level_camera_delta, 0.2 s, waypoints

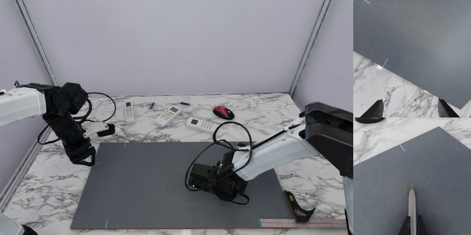R 180 622 455, 32 57 75, 88 12 -47, 7. L -281 535 447, 14 99 9, 54 0 -84, 61. Camera 656, -1 65 76, 100 1 0

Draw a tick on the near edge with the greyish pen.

R517508488495500490493 L499501501500500500501
